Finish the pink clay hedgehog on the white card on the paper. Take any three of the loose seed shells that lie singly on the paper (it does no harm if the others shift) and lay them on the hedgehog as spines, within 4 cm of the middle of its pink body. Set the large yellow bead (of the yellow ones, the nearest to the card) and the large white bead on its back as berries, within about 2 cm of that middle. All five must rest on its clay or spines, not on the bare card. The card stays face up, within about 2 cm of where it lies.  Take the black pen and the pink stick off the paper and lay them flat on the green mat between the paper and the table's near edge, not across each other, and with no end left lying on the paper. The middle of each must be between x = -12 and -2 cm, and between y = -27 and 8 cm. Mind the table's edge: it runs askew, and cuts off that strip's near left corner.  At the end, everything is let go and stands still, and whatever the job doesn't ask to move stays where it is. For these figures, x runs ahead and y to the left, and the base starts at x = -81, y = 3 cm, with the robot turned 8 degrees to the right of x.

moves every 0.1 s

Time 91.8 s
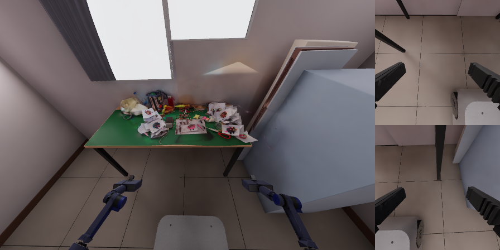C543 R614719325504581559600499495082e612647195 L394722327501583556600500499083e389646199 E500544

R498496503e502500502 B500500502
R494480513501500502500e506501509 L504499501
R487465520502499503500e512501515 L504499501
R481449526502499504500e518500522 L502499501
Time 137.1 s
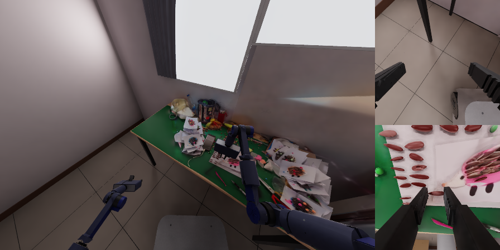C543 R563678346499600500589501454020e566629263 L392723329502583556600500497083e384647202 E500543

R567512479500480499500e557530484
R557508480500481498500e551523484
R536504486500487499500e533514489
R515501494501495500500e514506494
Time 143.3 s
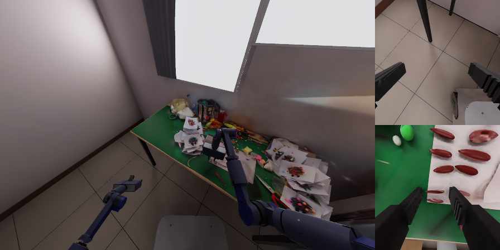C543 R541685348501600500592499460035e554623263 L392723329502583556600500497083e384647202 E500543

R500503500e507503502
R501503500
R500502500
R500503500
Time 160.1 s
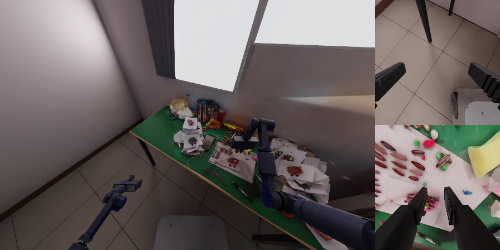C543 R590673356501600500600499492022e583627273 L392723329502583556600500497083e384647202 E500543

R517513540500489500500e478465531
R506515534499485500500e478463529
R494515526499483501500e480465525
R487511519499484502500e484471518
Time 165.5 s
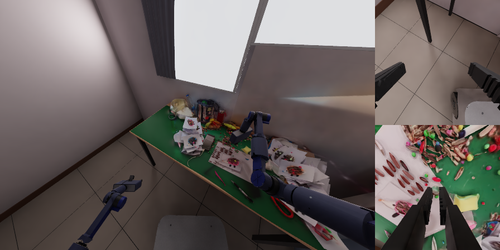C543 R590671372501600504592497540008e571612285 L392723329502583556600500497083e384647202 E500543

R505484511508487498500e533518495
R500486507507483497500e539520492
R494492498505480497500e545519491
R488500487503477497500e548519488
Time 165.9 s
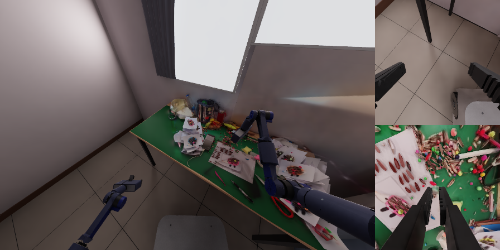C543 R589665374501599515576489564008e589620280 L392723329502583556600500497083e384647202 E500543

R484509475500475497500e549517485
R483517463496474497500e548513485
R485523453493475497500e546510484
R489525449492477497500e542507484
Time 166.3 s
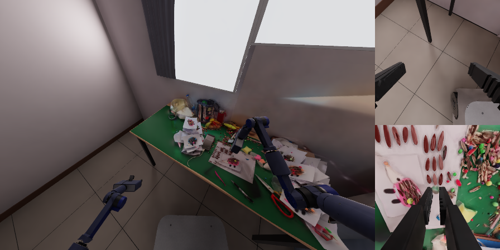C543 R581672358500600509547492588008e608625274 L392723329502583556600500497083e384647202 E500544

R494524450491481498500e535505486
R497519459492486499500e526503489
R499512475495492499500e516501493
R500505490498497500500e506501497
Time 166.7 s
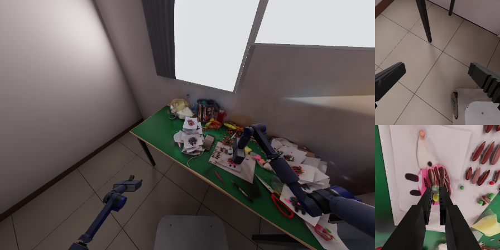C543 R579679344500600500531500595008e617626269 L392723329502583556600500497083e384647202 E500544

R500501498
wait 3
R501501500
R501502501
R501503501
R500503501501500499500
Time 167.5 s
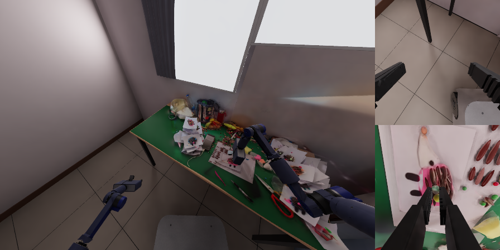C543 R579679344500600500530500595008e618627269 L392723329502583556600500497083e384647202 E500544

R501503501
R501503501
R500503501
R500503500
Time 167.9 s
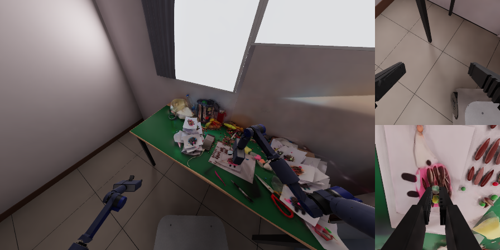C543 R579680344500600500531500595008e618627269 L392723329502583556600500497083e384647202 E500544

R501503500
R501503500
R500503500
R500503500
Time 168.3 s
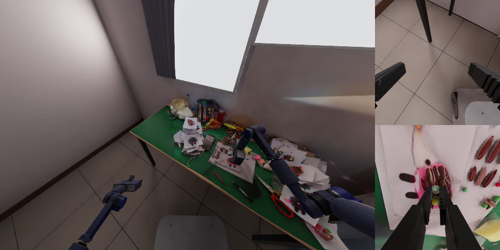C543 R580681344500600500531500595008e618627268 L392723329502583556600500497083e384647202 E500544

hold
hold
hold
hold
R500500500500500500514
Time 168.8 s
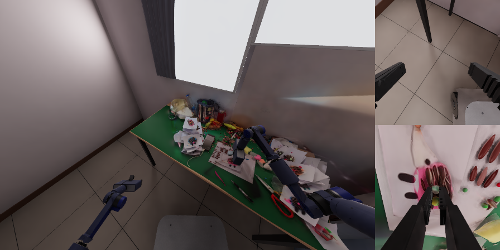C543 R580682344500600500531500595012e618627268 L392723329502583556600500497083e384647202 E500544

R500500500500500500507
hold
hold
hold
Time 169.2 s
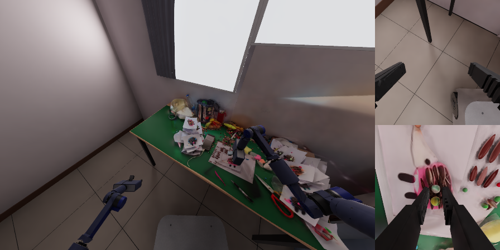C543 R580682344500600500531500595016e618627268 L392723329502583556600500497083e384647202 E500544

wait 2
R500488500
R500476500
R509469498501500505500
R517466496503500511500
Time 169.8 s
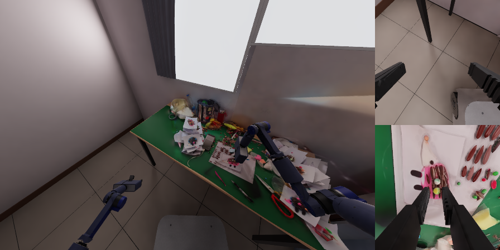C543 R581672344495600502530500595016e621626268 L392723329502583556600500497083e384647202 E500544

R522466496504501512500
R521467494503500512500
R521467494503500512500
R522467494503501512500
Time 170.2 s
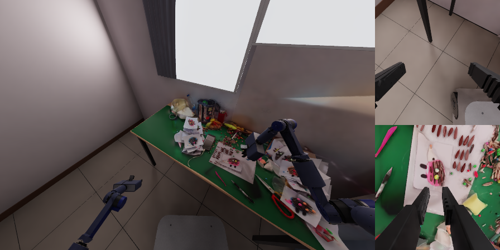C543 R590658341477597507531500595016e631626263 L392723329502583556600500497083e384647202 E500544

R513481496502500507500
R504495499
hold
hold
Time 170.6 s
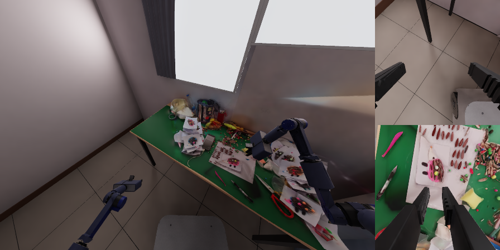C543 R592655340474596508531500595016e634626262 L392723329502583556600500497083e384647202 E500544

hold
hold
hold
hold
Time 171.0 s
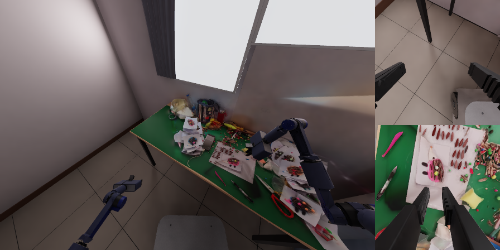C543 R592655340474596508531500595016e634626262 L392723329502583556600500497083e384647202 E500544

hold
hold
hold
hold
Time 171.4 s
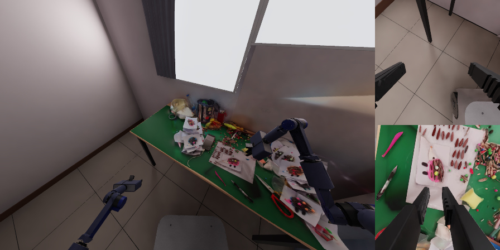C543 R592655340474596508531500595016e634626262 L392723329502583556600500497083e384647202 E500544

hold
hold
hold
hold
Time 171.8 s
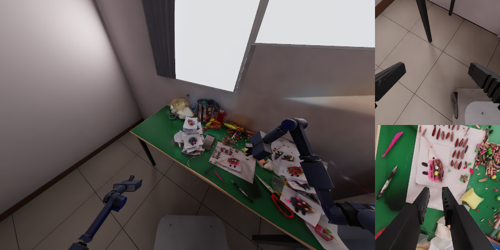C543 R592655340474596508531500595016e634626262 L392723329502583556600500497083e384647202 E500544

done
